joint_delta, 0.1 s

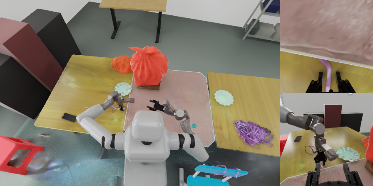R joints -14 37 -5 -130 28 18 40, 341 -35 241, 42 90 -11, 91 -42 1, 52. L joints -65 51 86 -93 -5 46 -63, 415 236 -10, 1 -7 -100, -99 -13 0, 29. Camera -189 19 1307, 51 3 -86, 1 -100 -2

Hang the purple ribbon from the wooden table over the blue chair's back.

R500500500500500500500501 L499500501500500500500501
